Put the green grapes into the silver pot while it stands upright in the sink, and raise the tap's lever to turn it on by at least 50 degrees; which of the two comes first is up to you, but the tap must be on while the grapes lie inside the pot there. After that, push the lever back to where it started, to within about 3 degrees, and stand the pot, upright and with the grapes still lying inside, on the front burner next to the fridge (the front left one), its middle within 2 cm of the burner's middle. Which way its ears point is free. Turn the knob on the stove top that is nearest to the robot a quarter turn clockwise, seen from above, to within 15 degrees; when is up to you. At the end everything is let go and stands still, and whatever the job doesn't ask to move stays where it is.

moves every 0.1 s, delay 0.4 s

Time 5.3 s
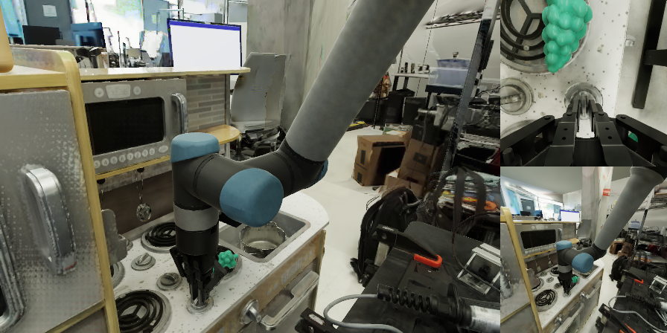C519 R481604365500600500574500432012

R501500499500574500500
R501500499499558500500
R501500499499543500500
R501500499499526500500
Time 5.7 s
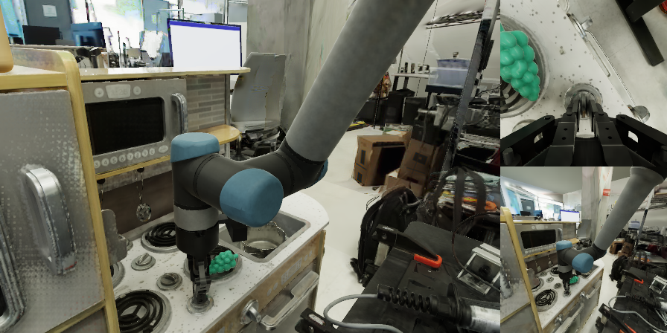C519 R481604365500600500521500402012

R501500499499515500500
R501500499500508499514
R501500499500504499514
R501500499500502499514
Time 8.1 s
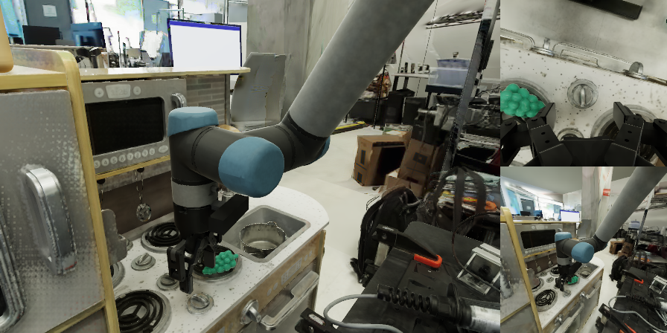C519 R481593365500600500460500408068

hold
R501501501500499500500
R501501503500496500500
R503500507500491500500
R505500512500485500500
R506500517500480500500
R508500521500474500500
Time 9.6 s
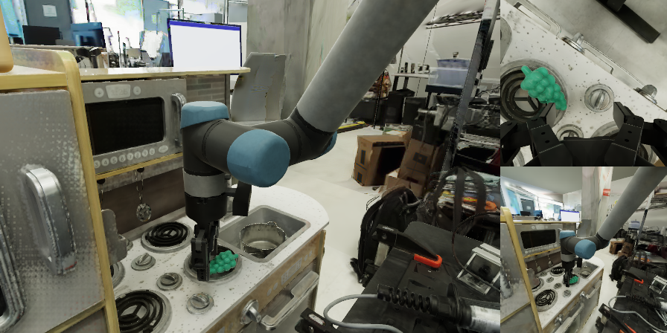C519 R485592373500600500498500400068

R513502526499467500500
R511502523499472500500
R509502519499477500500
R507502514500483500500
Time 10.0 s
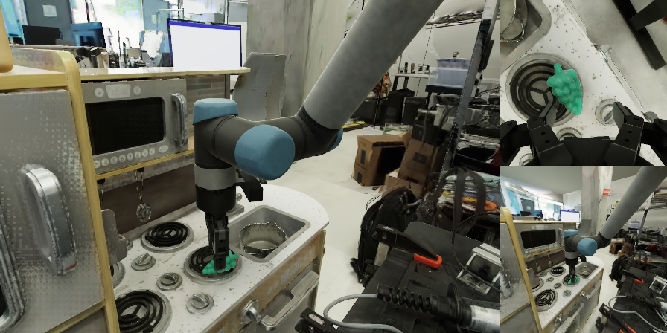C519 R488592380500600500530500405068

R504502510500489500500
R503502506500494500500
R501502504
R501502503
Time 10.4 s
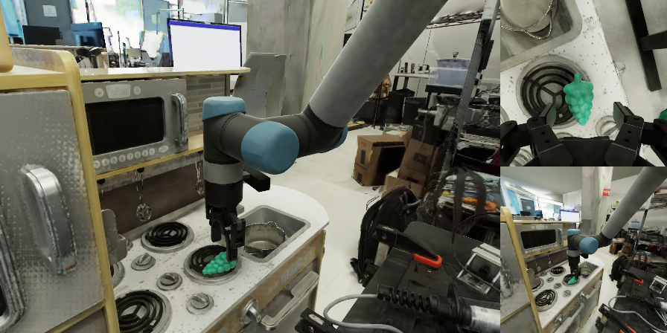C519 R491592386500600500553500415068

R500502502
R500502502
R500502501
hold
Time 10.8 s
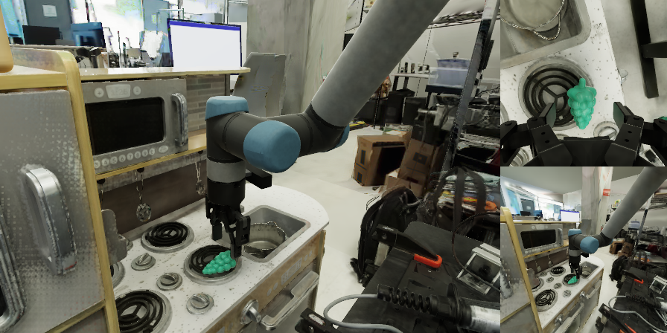C519 R492592387500600500559500419068

hold
hold
hold
hold
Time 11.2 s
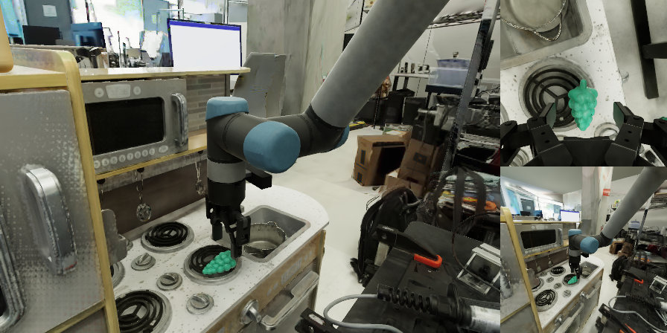C519 R492592388500600500559500419068

R500504500
R500508501
R500513501
R500516501
R500518500
R500518500
R500515500
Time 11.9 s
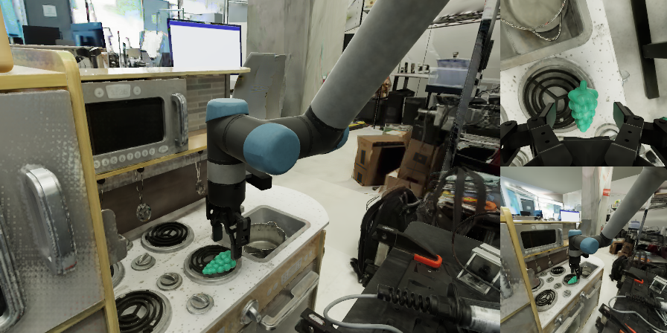C519 R492593388500600500559500419068

R500513500
R500511500
R500509500
R500508500
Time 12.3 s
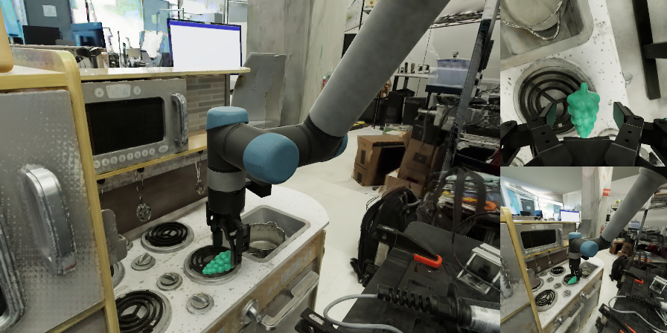C519 R492597388500600500558500419068

R500506500
R500505500
R500503500500500500460
R500502500500500500460
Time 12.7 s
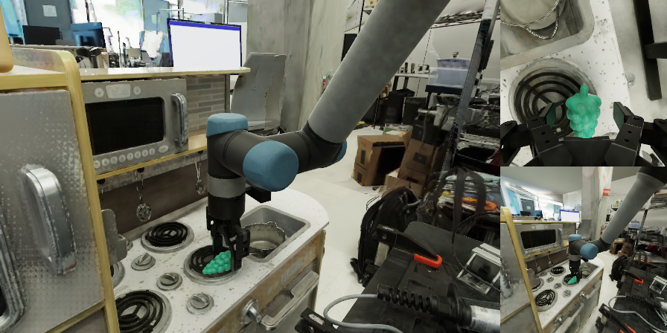C519 R492600388500600500558500419068

R500501500500500500460
hold
R500500500500500500473
R500500500500499500486
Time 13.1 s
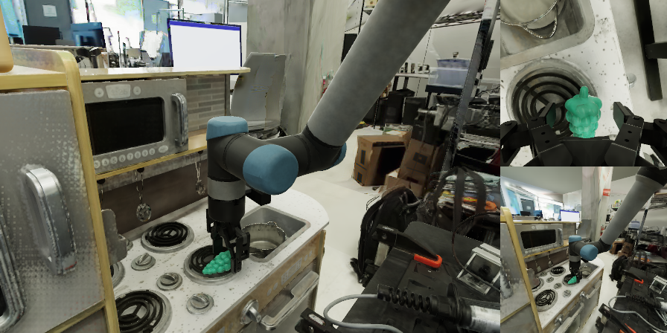C519 R492601388500600500558500419068

R500500500500499500488
R500500500500500500488
R500500500500500500488
hold
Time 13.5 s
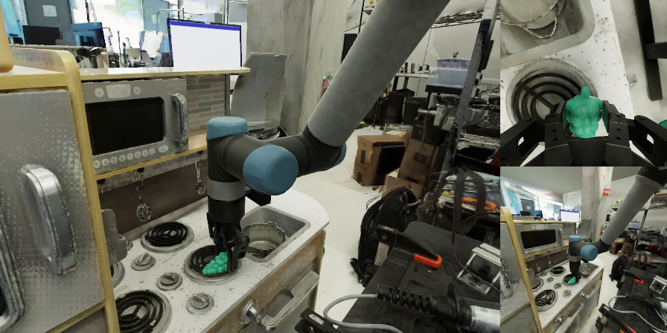C519 R492601388500600500558500419040

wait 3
R500497500
R500494500
R500489500
R500483500
R500478500
R500475500
R500480500
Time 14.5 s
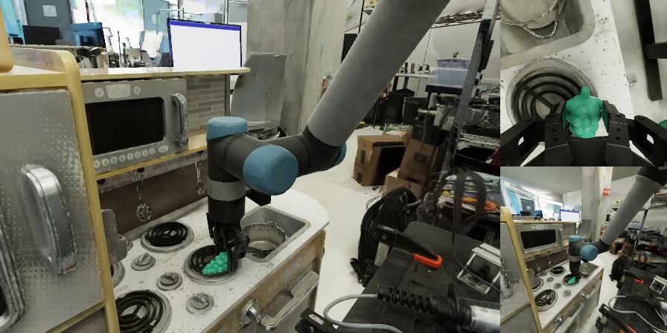C519 R492601388500600500559500419040

R501485499
R501490499
R501494499
R501496499
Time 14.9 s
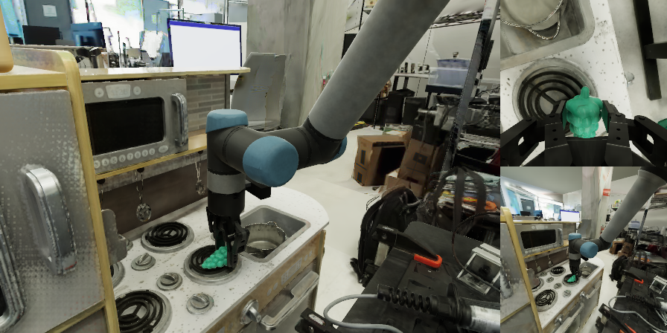C519 R492597388500600500559500419040

R501497499
R501497499
R501498499
hold
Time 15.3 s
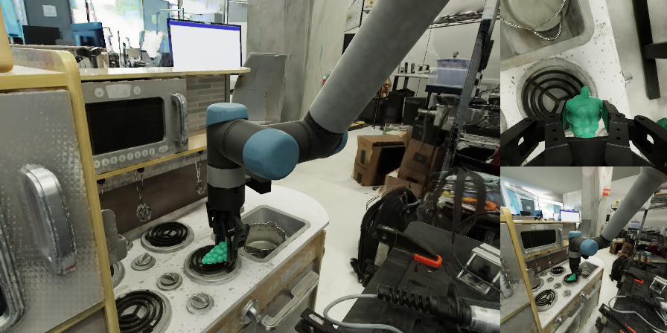C519 R492595388500600500559500419040

hold
hold
hold
hold
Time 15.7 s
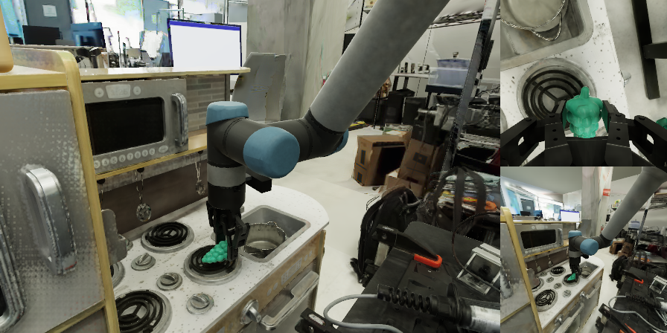C519 R492594388500600500559500419040

R500501501
R500501503500497500490
R501501506500494500490
R502502509500491500490
R503502513500487500490
R504503516500483500490
R505504520500479500490
R506504523500476500490
R507505526500473500490
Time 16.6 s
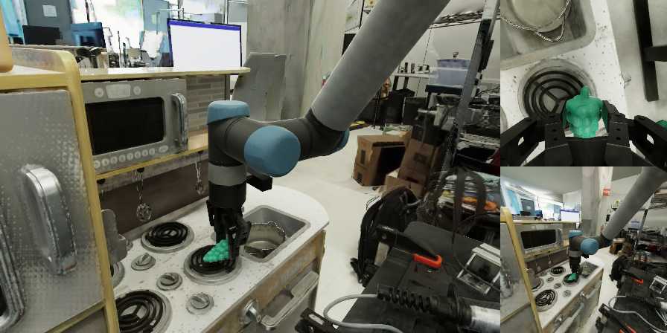C519 R493594389500600500563500422040

R508505529500470500490
R510506531500467500490
R511506533500465499490
R512506534500464499490
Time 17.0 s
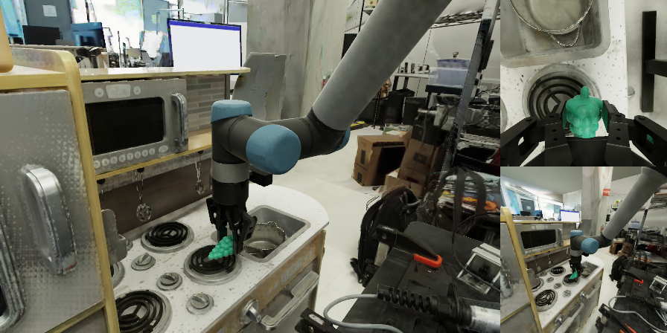C519 R494594394500600500576500434040

R513506535500462499490
R514506536500462500490
R515507536499461500490
R516507537499461500490
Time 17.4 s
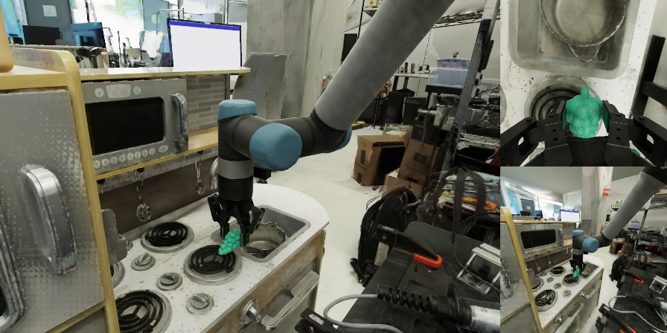C519 R496595400500600500589500454040

R517507536499461500490
R517507536500461500490
R517506535500461500490
R517506534500463500490
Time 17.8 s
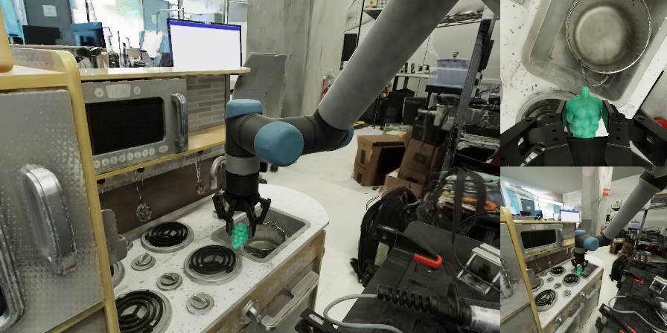C519 R500596409500600500599500484040

R517506532500464500490
R517506530500466500490
R516506528500468500490
R515506525500471500490
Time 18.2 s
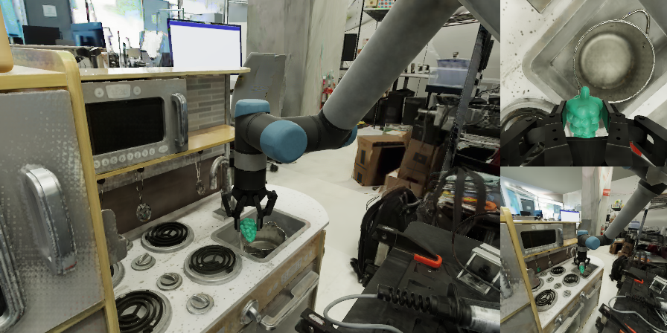C519 R504597417500600500599500517040

R514506523500474500490
R512505520500477500490
R510505517500481500490
R508504513500485500490
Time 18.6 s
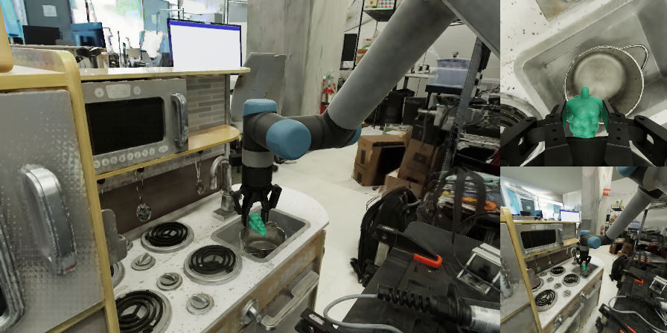C519 R508598424500600500590500544040

R506504510499489500490
R504503506499493500490
R502503504499496500490
R501503502
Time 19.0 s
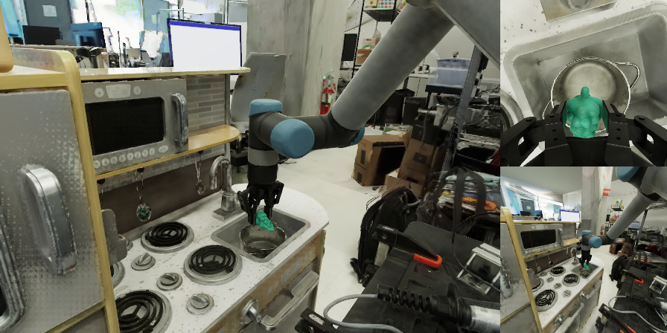C519 R511599429500600500579500561040

R500503501
R500503501
R499502500
hold
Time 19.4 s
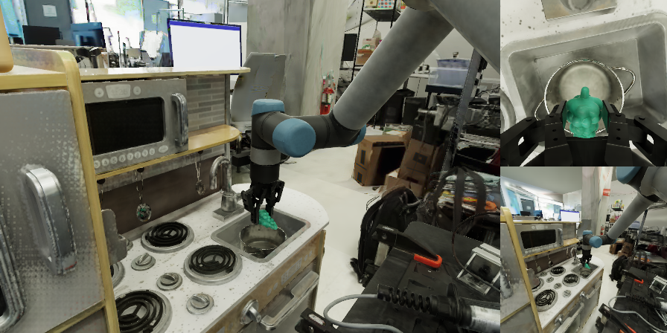C519 R513599431500600500575500567040

hold
hold
hold
hold
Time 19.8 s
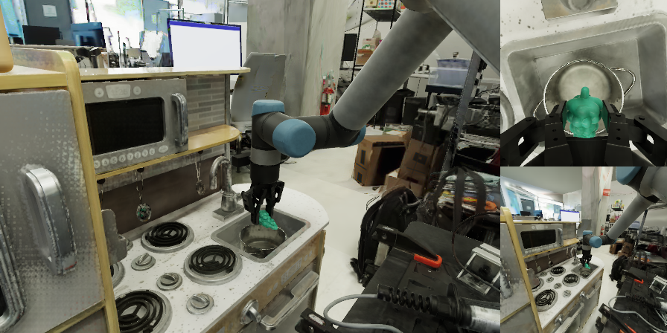C519 R513599431500600500574501567040

R500505500
R500510500
R500515500
R500518501
R499520501
R499520501
R499521501
R499521501
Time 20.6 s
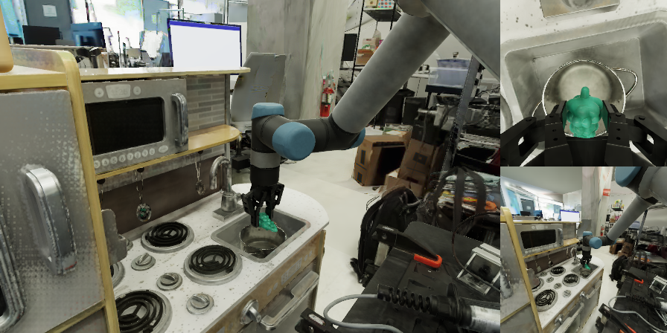C519 R513602431500600499574501567040

R500521501
R500521501
R500521501
R500521501
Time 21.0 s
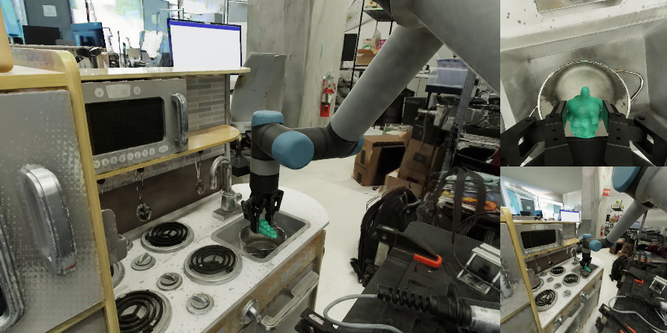C519 R513606431500600499574501567040

R499521501
R499521501
R499519501
R500516501
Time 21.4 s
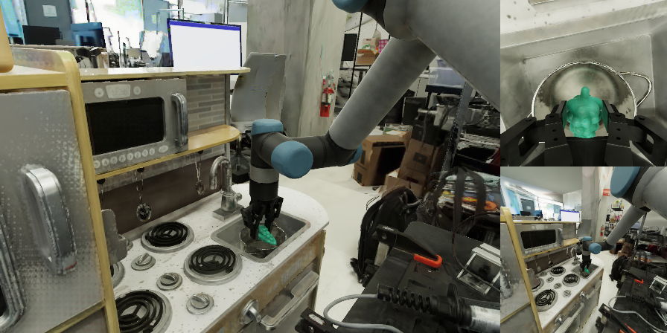C519 R513612431500600499574501567040

R500512501
R500509500
R500507500
R500505501
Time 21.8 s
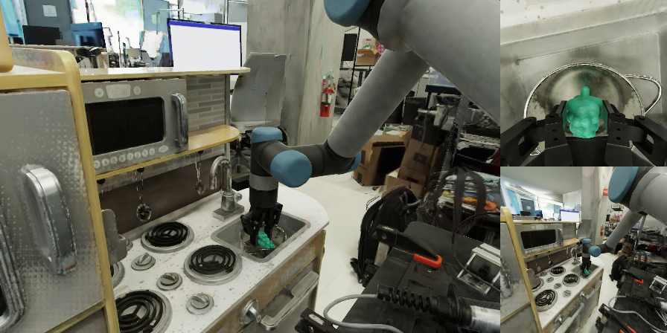C519 R513617431500600499574501567040

R499503501
hold
R499500501501500500514
R500500501501500500508
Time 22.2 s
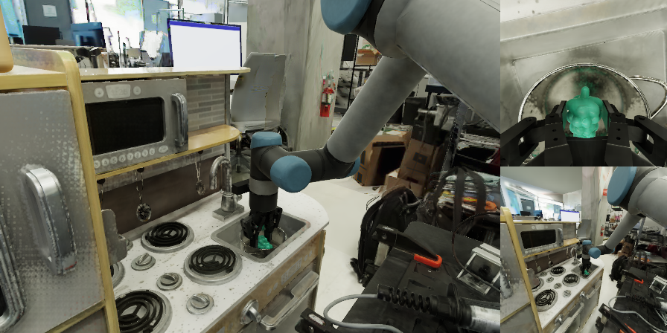C519 R513619431500600499574501567040

R500500501501500500508
R500500500501500500508
R500497499
R500494499
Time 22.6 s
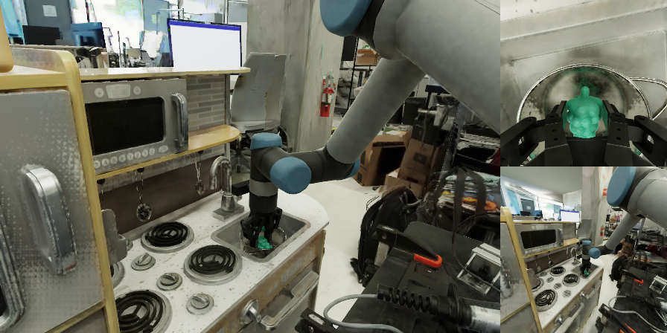C519 R513620431500600499574501567040

R500488498
R500482499
R500478500
R500475500
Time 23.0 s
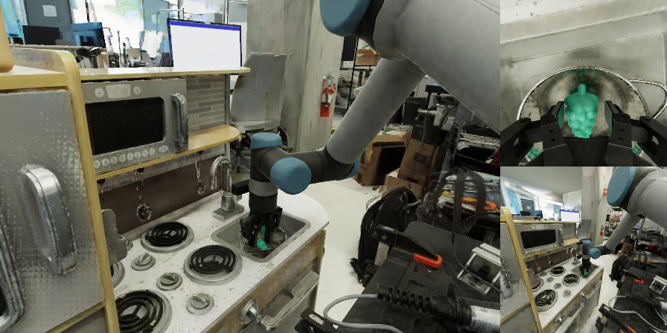C519 R512620432500600500574500567048

R500479500
R500478500
R500477500
R500476500499500500492
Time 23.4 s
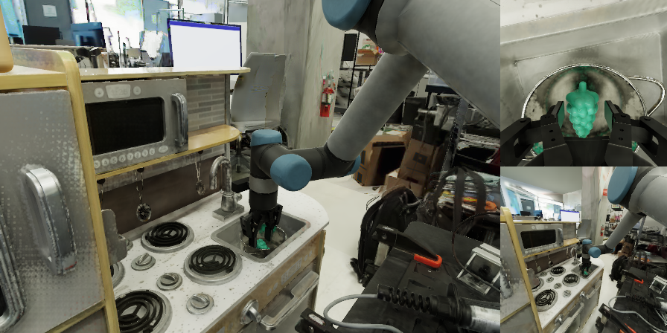C519 R512617431500600500574500567048

R500474500499500500492
R500474500499500500492
R501474500
R501480500
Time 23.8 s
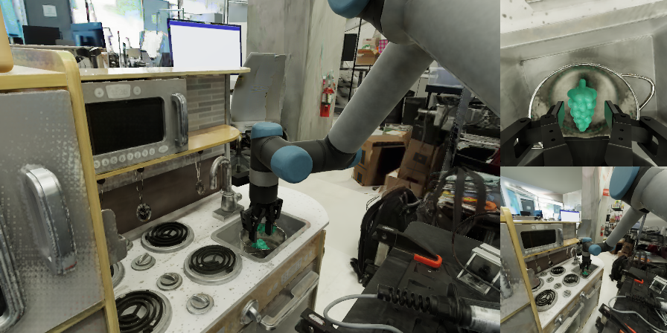C519 R512612432500600500574500567048

R501485500
R501490500
R501493500
R501496500
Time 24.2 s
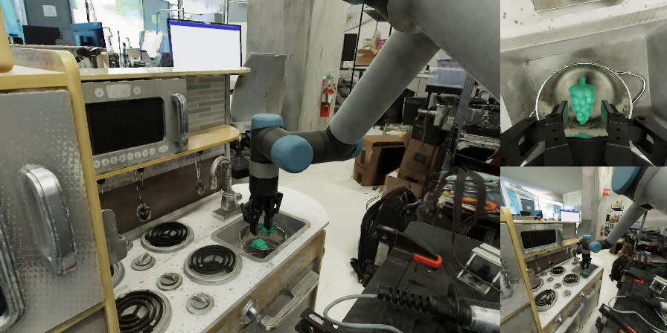C519 R512607432500600500574500567040

R501498500
hold
hold
hold
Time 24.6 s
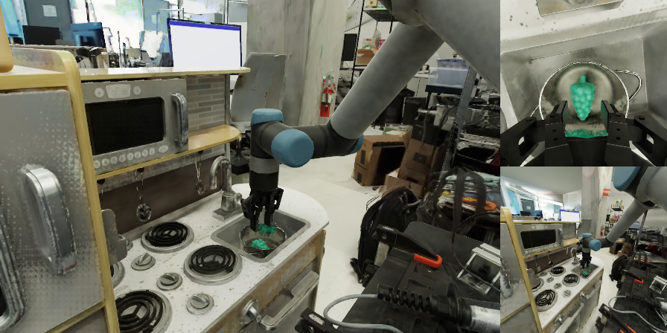C519 R512604432500600500574500567040

hold
R498502501500500501500
R495503506498499505500
R491504513496498510500
R486504522494498518500
R483502532493497525500
R480498541492496532500
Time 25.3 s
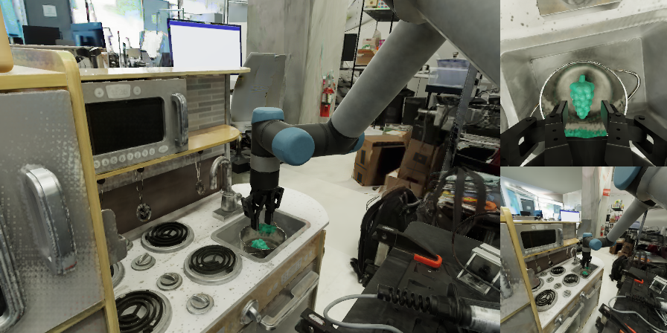C519 R512604432499600499574501567040

R480491551493496537500
R482483559495496541500
R487475565497496544500
R493467569500497545500
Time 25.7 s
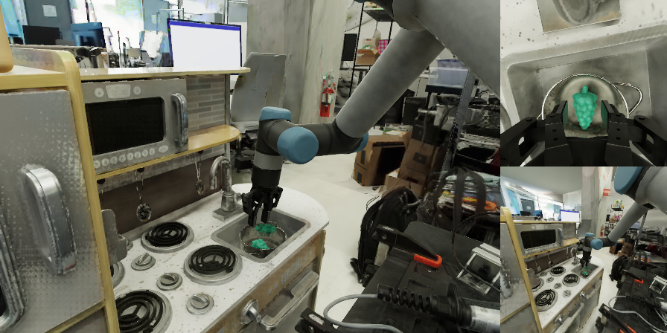C519 R510604436486599495572513568040

R501461569502498544500
R507458567504499542500
R512458561505500537500
R514463551506501531500
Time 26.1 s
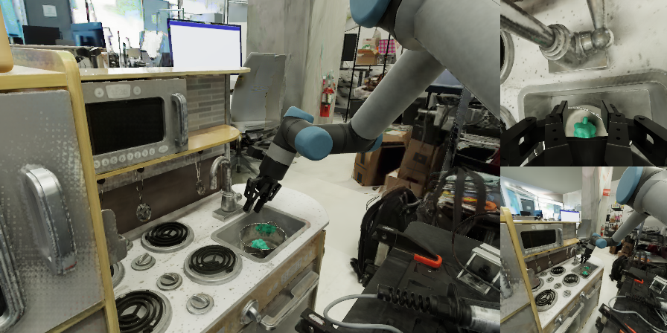C519 R505600449455589490561539569040

R513472538505501523500
R510483525504501515500
R506491515502500508500
R503497508501500504500
